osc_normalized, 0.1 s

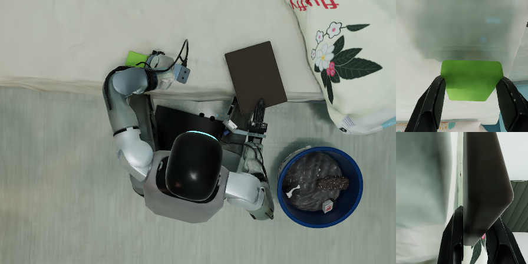R 240 -166 491, 100 9 -3, 3 0 100, 20. L 264 205 489, 0 36 -93, -100 5 2, 50. Camera 145 3 1895, -3 0 -100, 25 -97 -1

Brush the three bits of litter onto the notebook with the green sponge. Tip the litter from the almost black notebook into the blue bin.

[0.031, 0.018, -0.044, 0.003, 0.004, 0.010, 1.00, -0.002, 0.003, -0.029, 0.000, 0.000, 0.000, 0.75]
